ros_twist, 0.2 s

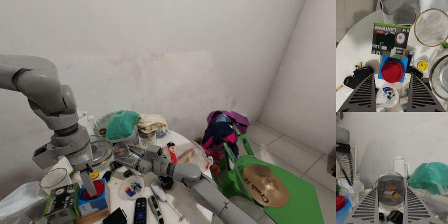R 506 243 152, 37 93 0, 93 -37 0, 69. L 354 314 163, 0 0 -100, 85 52 0, 93. Base. Camera 42 23 642, 87 0 -50, 0 -100 -1

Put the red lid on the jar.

right_twist: {linear: {x: 0.000, y: 0.000, z: 0.000}, angular: {x: 0.00, y: 0.00, z: 0.00}}
right_gripper: {position: 0.028}
left_twist: {linear: {x: -0.001, y: 0.010, z: -0.101}, angular: {x: 0.02, y: 0.00, z: 0.01}}
left_gripper: {position: 0.094}
cmd_vel: {linear: {x: 0.000, y: 0.000}, angular: {z: 0.00}}
